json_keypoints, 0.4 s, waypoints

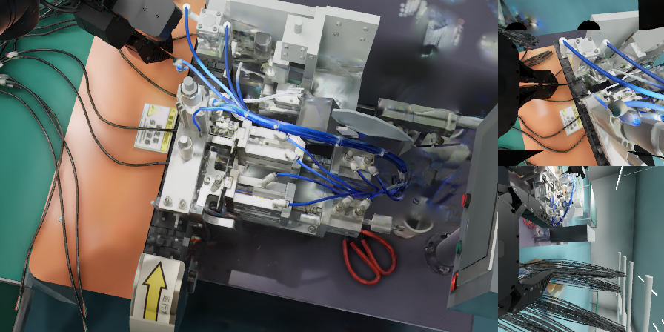R 271 -235 224, 96 13 -25, 13 -99 0, 108. L 544 379 28, 20 -26 -94, -97 8 -23, 3. Camera 164 41 1114, 25 13 -96, 46 -89 0
{"right": {"points": [155.7, -250.6, 253.6, 262.3, -171.8, 223.5, 279.4, -298.4, 223.9]}, "left": {"points": [519.0, 410.5, 141.7, 532.3, 380.3, 25.7, 554.8, 378.5, 31.1]}}

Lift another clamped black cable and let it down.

{"left": {"points": [521.0, 405.7, 163.4, 536.5, 375.3, 47.9, 555.9, 373.8, 52.7]}}
